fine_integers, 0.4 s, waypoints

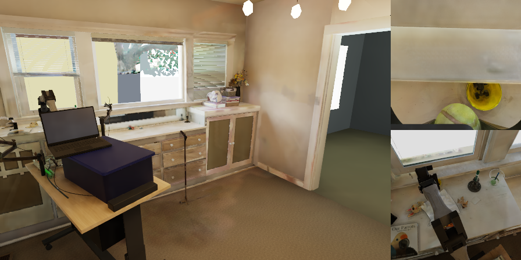R 568 -58 51, 59 -17 -79, -27 -96 1, 59. Camera -2247 705 617, 64 -72 -27, -75 -67 0
56760,-5775,5148,28612,-3923,9749,5948

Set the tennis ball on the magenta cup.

56846,-5800,5411,28722,-3832,9765,5239
